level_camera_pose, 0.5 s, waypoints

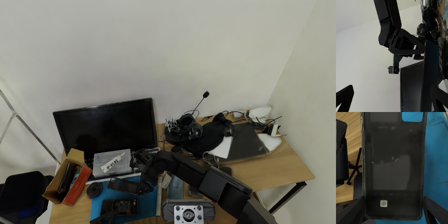R -129 856 366, -56 75 -35, 2 43 90, 69. L -215 805 244, 69 -24 68, -5 93 37, 94. Camera 946, -1 72 69, 100 1 0
R468714341444575465502543590069 L446701311569476568495593537094

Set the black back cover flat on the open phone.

R473704332423545455503573568058 L454699317568474568497592539094
